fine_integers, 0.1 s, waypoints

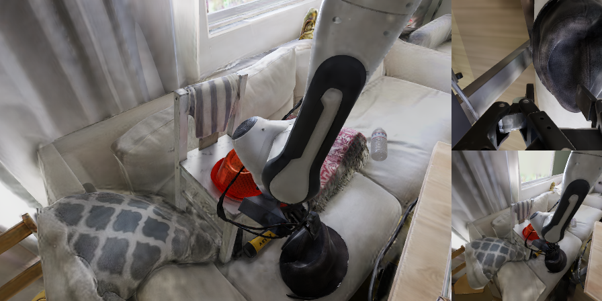R 346 156 219, -49 -13 -86, 86 -25 -45, 51. Camera 263 537 842, 49 -54 -68, -78 -63 -6
34554,15590,21856,-22159,-17810,7037,5092

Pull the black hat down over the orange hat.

34852,15950,20949,-22443,-17510,6706,4958
